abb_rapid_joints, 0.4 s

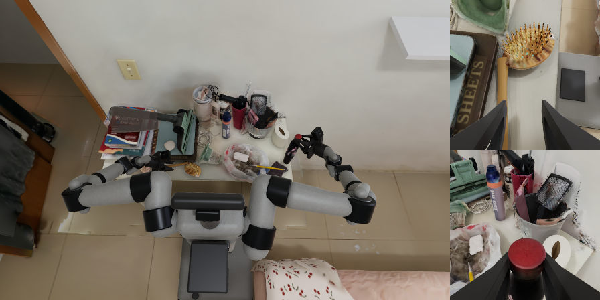R joints -28 101 -56 -101 75 -34 -49, 417 -363 249, 63 71 -31, 74 -67 0, 29. L joints -20 85 -50 -109 25 -15 -43, 334 233 71, 13 -71 -70, -99 -17 -1, 33. Camera -176 -39 1235, 47 1 -88, 4 -100 1
T_ROB_R: MoveAbsJ [-28.3,101.1,-55.7,-100.7,75.5,-34.3,-48.8], vmax, fine, tool0;
T_ROB_R: g_MoveTo 28.8;
T_ROB_L: MoveAbsJ [-20.2,84.6,-50.0,-108.9,24.8,-14.6,-42.9], vmax, fine, tool0;
T_ROB_L: g_MoveTo 33.1;

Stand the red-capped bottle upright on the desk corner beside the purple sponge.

T_ROB_R: MoveAbsJ [-27.8,100.5,-55.7,-100.0,75.2,-35.1,-48.7], vmax, fine, tool0;
T_ROB_R: g_MoveTo 0.0;
T_ROB_L: g_MoveTo 34.1;
